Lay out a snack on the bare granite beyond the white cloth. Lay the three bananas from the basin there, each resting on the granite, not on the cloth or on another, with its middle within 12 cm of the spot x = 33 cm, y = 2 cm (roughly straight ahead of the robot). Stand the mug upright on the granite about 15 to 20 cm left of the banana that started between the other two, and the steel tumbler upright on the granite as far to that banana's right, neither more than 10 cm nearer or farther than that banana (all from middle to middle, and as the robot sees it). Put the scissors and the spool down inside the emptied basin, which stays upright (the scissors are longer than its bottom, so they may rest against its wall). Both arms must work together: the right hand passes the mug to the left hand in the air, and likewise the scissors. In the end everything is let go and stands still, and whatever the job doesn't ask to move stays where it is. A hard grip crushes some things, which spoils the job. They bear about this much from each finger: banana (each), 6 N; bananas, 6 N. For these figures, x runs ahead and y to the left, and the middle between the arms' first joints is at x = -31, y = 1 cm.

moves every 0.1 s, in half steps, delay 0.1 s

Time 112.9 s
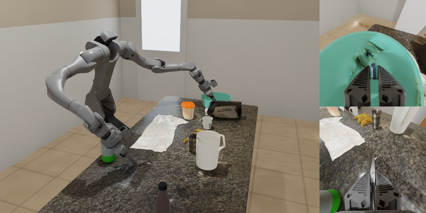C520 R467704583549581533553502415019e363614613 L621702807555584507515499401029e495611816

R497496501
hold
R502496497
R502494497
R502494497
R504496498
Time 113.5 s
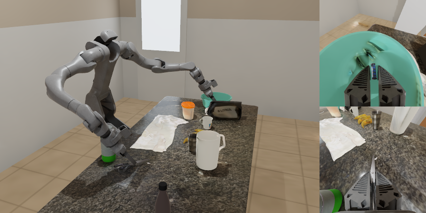C520 R466703583549581533553502415019e362614614 L621702807555584507515499401029e495611816

hold
hold
R509460518498494496500 L494458498501500491500
R517424538494488491500 L489416498502502482500
R510422553493484493500 L477408501505504482500
R505430557495484494500 L473412501507504483500
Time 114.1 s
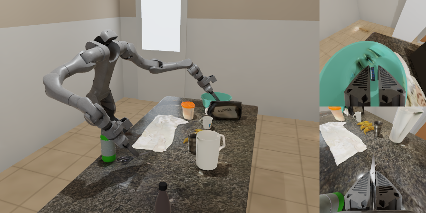C520 R470691587551579533558496418019e360612614 L621689807562578507514497401029e488614821

R509438550495486494500 L470420491507508483500
R512450547495488494500e481478504 L465428484504512483500
R516458547495490494500e484476499 L458448473502516487505
R519466554496488495500 L453464466502518487505
R525468556496488495500 L447482454501522488506
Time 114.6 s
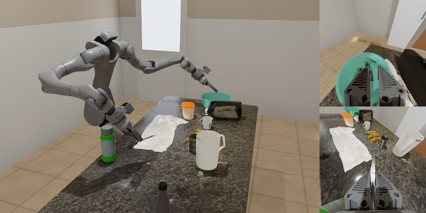C520 R474676599553578534566488426019e355609615 L614669803574567502505498400031e474616831

R532468556496488492500 L445494450500524490500
R537476559494488491500 L443500452500526493505
R540482559494490491500 L443500452500526493500
R540488559495490494500e510488490 L443498452500524490506e438504523
R539494563496490495500e516488487 L443500452500524490505e439506519
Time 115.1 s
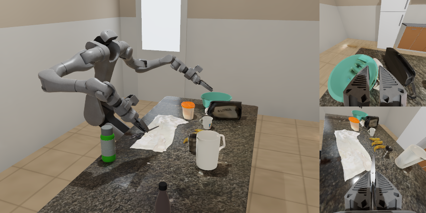C520 R483670613555576536572480433019e356608614 L602663790580559485483497401037e459616839

R538500565496488495500 L443502449498524492505
R538502565496488495500 L443500449498526492500
R542496563496490492500 L444498447501526491505
R542496563496490492500 L446500448501526491500
R540496561496488495500 L447498447502530489500
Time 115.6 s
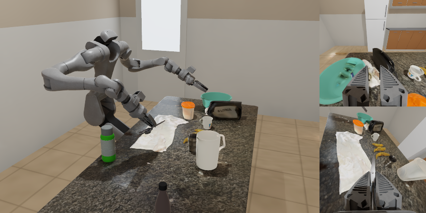C520 R494669628556574537576473441019e361605611 L589661777579551466461499408043e446615843

R540496561496488495500 L447496449503530488500
R542496563495490494500e537502484 L447496447503532488505
R541496564495490494500e539502485 L448496445503532488505
R550482554492490490500 L451498447506534487500
R548486557494488491500 L453496448507534486500
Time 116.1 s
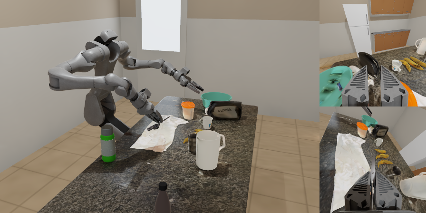C520 R503669643556573539579467449019e369604607 L576659764572543446437507422047e439611846

R541494560495488494500 L456496451509534484500
R543492561496488492500 L456498448509534484500
R551480557493490488500 L459498450510534485500
R568460553491490484500 L461496451510536485500
R577452557491488482500e575580500 L462496452510534485500
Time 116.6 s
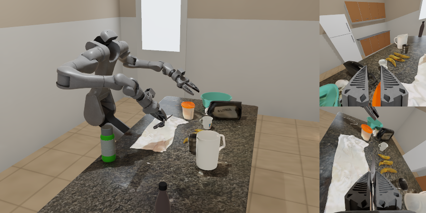C520 R509673658553573543583465456019e380603603 L565658751558539428419522446047e440608847

R585450563489488480500e586610515 L465494452511534483500e527498496
R588444580494486481500e597610525 L465492452511534483500e532498495
R583442581496486481500e591580526 L468488454510534482500
R565460568497490486500 L467490453510534482500
R552476565497490491500 L469490452510536482500
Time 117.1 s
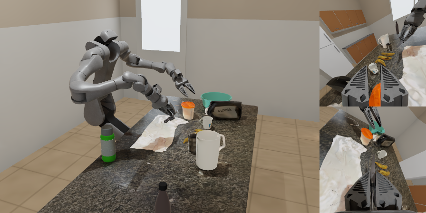C520 R523668672556571543583455467019e397621607 L555658739539540417410537475047e448606846

R552478562497490491500 L469490452510536482500
R552478562497490491500 L471486454511534481500
R547482556497490491500 L473486458510530482500
R539484549497492491500 L478488465507526486500
R531488540497494493500 L485490473506522487500
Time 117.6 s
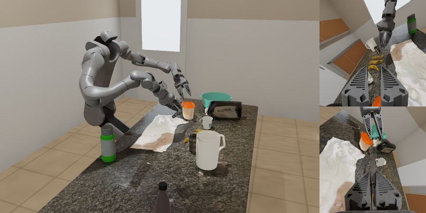C520 R534666687557569545582448475019e412628612 L546658728519543412413549505047e459603843

R519492525 L496490485504512491500e516510491
R516494518499496497500 L496488488503510492500e509516494
R513498521 L491494484503510495500
R513496523498496496500 L493494485503510495500
R514496519 L495494489503510495500
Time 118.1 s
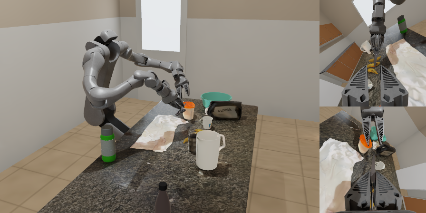C520 R538665693557568546581446479019e418630615 L543657724511545411417554517047e464604841

R510498514498496499500 L496496492502508494500e507512493
R508498513 L497496493502506494500e503514495
R508496513 L496496492501504496500
R507498515499498497500 L494496491502506497500
R508500513 L492498490502506497500
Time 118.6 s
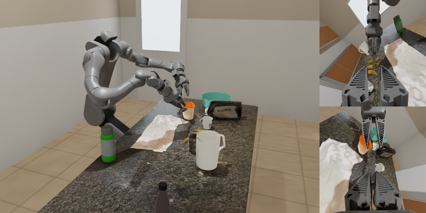C520 R540664695557568547581445481019e421630616 L542656722508546412420556523047e466605840

R505500511 L499496494
R504498505
hold
hold
hold
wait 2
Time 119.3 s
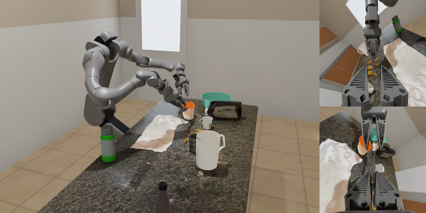C520 R541664697557567547581444481019e422631617 L541656721506547412421557525047e467605839

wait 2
L503510475502504501496
L505520450504506501500
L517512446
L517506451499502497500
L510504464
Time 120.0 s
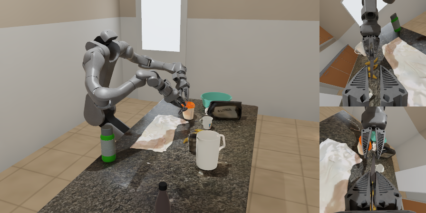C520 R541664697557567547581444481019e422631617 L541661712503550413422556529044e473608836

L512502472
L508508474
L506508477
L505504486
L505504489
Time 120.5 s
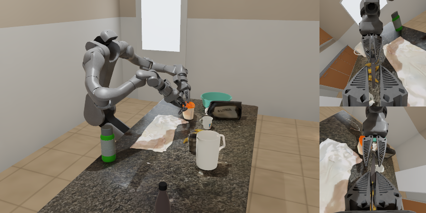C520 R541664697557567547581444481019e422631617 L542663705503549413423556530044e476612832

L503506488
L505506489
L504506491
L504506491
L504506491
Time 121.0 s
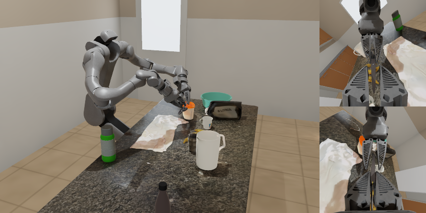C520 R541664697557567547581444481019e422631617 L542665703503549413423557530044e477613831

L504504491
L505502496500498500465
L504500501500498500465
L502500501499500502484
L502502501499500502492
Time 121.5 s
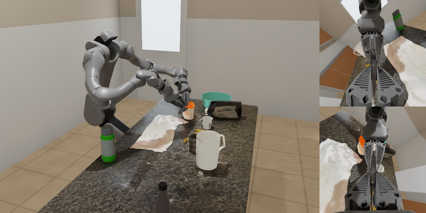C520 R541664697557567547581444481018e422631617 L542665701503549413423557529017e477614830

L503502499499500502492
L502500501502500501493
hold
hold
hold
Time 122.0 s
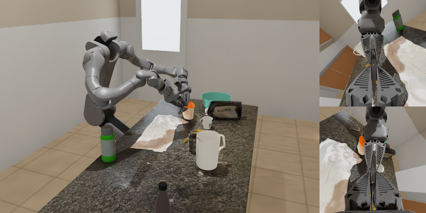C520 R541664697557567547581444481018e422631617 L542665701503549413423556530017e478614830

hold
R500500500500498500540
R500500500500498500540
R500500500500500500526
R500500500500500500506
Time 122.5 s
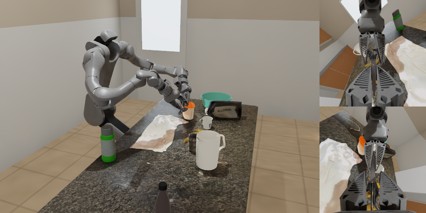C520 R541664697557567547581444482055e422631617 L543665702503550413423556530017e478614830

hold
hold
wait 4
R485484490
R471468478
R462466464503506502500
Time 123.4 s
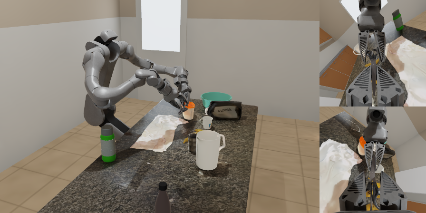C520 R540661696557567547581444482058e420630616 L543665702503550413423556530017e477614830

R458474459507512505500
R459486453513520506506 L514498519495486507490
R461496451517526507506 L528494541492470512490
R461510454520528509507 L528508555493466517490
R463518458520528509505 L520518555494466520490
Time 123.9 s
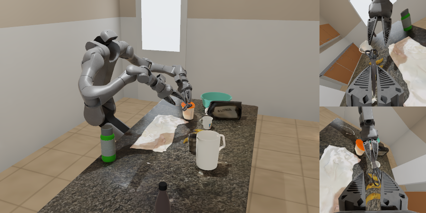C520 R532653685563563545577448464064e409629612 L548662706512545412417554516017e473612834

R465520459521528512506 L525516556494466520490
R463518462521528512500 L520518555494466520490
R467514463523530509506e449544540 L523516555495466518490
R466516465523530509500e451546547 L522516554494466520490
R464518468524528511506 L524512553492466519490
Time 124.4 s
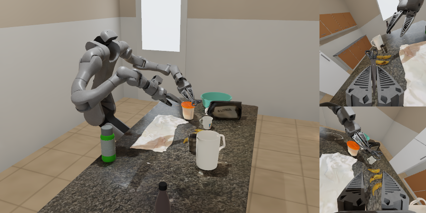C520 R526653673571559539567461437072e396636617 L556660719533542415410542486017e460610841

R468512466523528509500 L524512553492466519490e447522510
R470508462523530509506 L526510554492466519490e449524507
R467510463523530509500 L528506555490464518490
R480506479515518506500 L529504556491464516490
R489508498508506503500 L529506556493466517490
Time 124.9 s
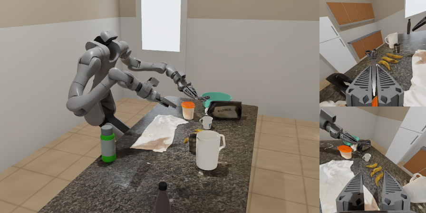C520 R519653663576557532551478417079e389644628 L564660733552542425414527456017e449614843

R497504501e492492490 L531506557493466517490
Re492488483 L531504560493464517490
R500502493 L533504561493464514490
R499502494 L535502563494466513490
L536500564494466513490
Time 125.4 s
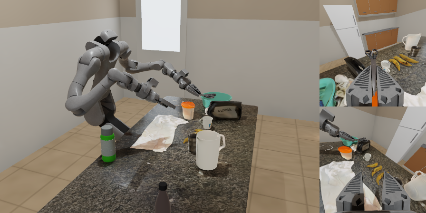C520 R519654664576556532550480416079e388644628 L572660747567545441430512430017e444619842

L536500564494468513490
Re497486483 L538500562495470511490
Re496484481 L539500563496470509490
L536500564498470511490
L537502566498470511490e521538469
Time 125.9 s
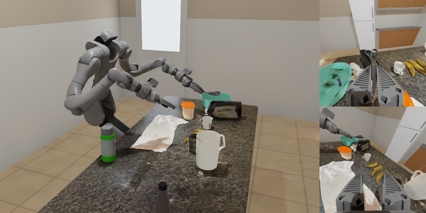C520 R518654663576557532550480416079e387643626 L581660762576551459451502413017e445626837

L537504566497472508490e525532471
Re496484481 L536504564497472508490
Re496482478 L535506565499474509490
L535506563500476507490
L535506565500476507490e529494496
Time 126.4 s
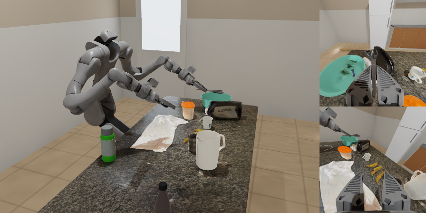C520 R518654663576557532550480416079e386641624 L590662778579557477473498404017e451632831

L535508563500476507490e529486503
Re495480479 L536506571504476505490
Re494478477 L534506567501476506490
L532514563500478507490
L533520559500478507490e533476505
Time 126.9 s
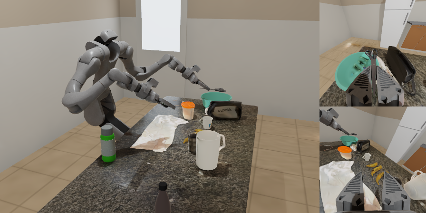C520 R518654663576557532550480416079e385638622 L599664795578562494494498400017e459632829

L531528557502480508490e531468511
Re495478479 L530528569504480508490
Re493474476 L526538554502482508490
L524548546499484509490
L517558538499488509490e524478504
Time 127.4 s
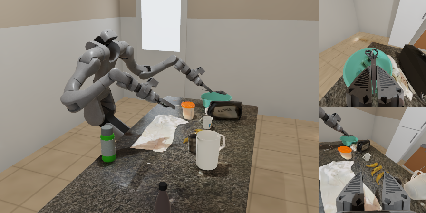C520 R518654663576557532550480416079e384636619 L605673807573568507510499401017e467628828

L514560529500492510490e520476506
Re495476479 L509534526501496506490
Re493474478 L506528516499498504490
L503536514
L502538511501498506490
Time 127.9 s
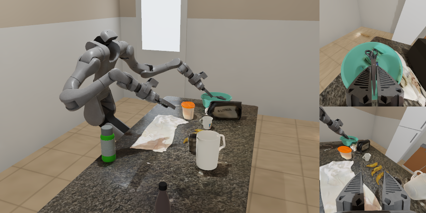C520 R518654663576557532550480416079e383633617 L608685811568573509514499401017e471625828

L502524511
Re495478482 L503518509
Re495476482 L502520508501498503490
L499520509e505490503
L502516508e504490505
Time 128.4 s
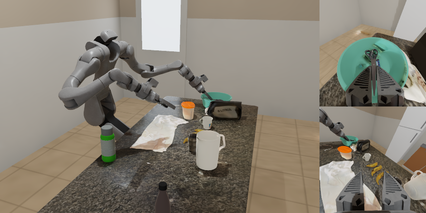C520 R518654663576557532550480416079e382631615 L608691812566575509515499401017e472625827

L501510513
L499512509501500503490
Re497480486 L499514509
Re497480486 L500514507
L500512507
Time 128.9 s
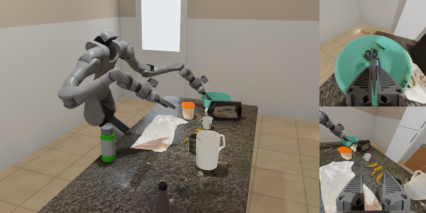C520 R518654663576556532550480416079e382629615 L608694812565576508515498401017e473623828

L500508507502498501520
L498506506502498501520
L499504504502500501516
L498504503
L499504504
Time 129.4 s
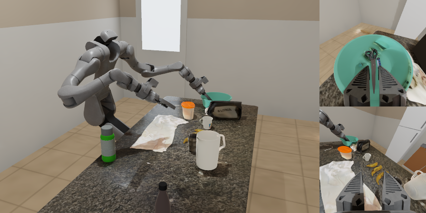C520 R518654663576557532550480416079e382628614 L608695812565576509515499401034e473623827

L498504506
L498502503
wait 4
L491466499501500496500
L484430499502500489500
L477422491502500487500
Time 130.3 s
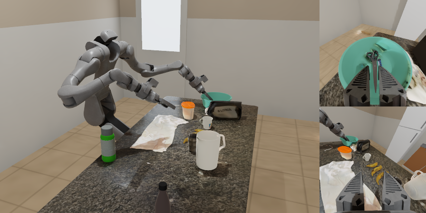C520 R518654663576556532550480416079e381628614 L608689814566574510515500401034e472623828

L472426488501500488500
L472426488501500491500
L475424488502502489500
L483458489500502493500
L491494492
